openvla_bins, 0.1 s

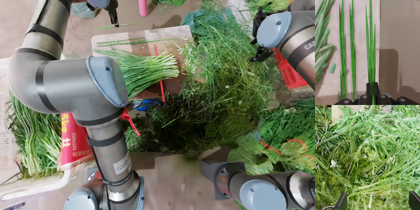R 427 -238 634, -3 21 98, 20 -96 21, 87. L -222 -439 760, -3 22 98, -17 -96 21, 7. Camera 738, 2 -22 -98

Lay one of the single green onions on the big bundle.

128 128 128 128 128 128 255 129 130 127 128 128 128 19
